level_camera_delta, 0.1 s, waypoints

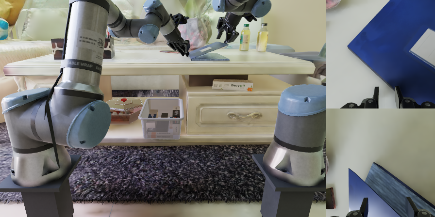R 299 61 1220, -19 81 56, 39 59 -71, 56. L 111 120 1200, 51 71 49, 69 0 -72, 26. Camera 277, 0 33 94, 100 1 0

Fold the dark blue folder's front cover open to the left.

R498504504501500533499 L500499501500500500501
